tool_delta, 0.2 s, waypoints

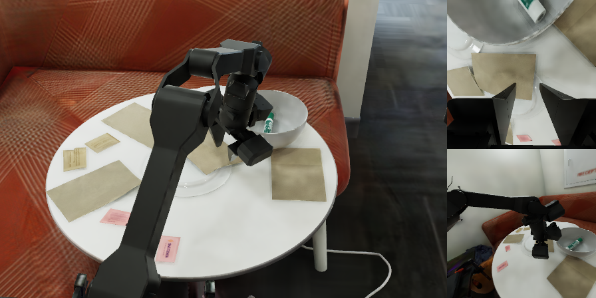R 3 738 941, -16 97 19, 61 25 -75, 40. Camera 790, 0 62 79, 100 0 0

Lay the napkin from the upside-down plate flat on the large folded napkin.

R501501508500500500499
